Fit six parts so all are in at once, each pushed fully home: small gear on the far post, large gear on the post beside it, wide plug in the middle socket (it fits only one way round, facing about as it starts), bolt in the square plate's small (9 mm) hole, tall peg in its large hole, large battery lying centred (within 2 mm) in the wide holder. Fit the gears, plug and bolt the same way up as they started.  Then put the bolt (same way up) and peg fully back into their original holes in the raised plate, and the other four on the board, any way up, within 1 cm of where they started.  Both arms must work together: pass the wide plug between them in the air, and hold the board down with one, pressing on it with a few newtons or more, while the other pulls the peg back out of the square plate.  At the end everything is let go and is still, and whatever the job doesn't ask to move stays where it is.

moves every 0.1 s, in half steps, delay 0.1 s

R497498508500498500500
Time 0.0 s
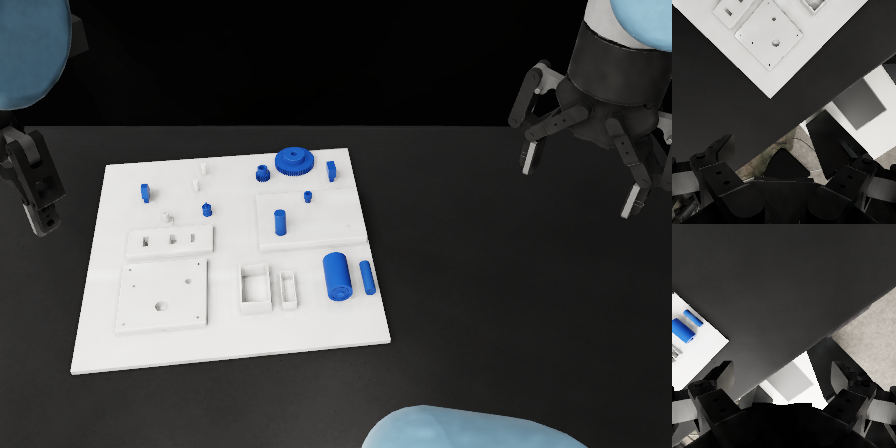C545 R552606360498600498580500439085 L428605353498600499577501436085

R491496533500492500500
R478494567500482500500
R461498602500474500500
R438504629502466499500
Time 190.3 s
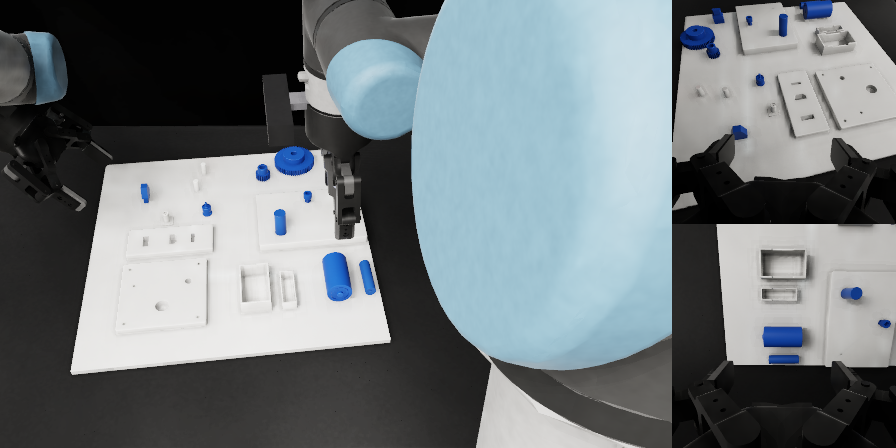C545 R499642392500600500486500599084 L418657419570571491487500401085

done
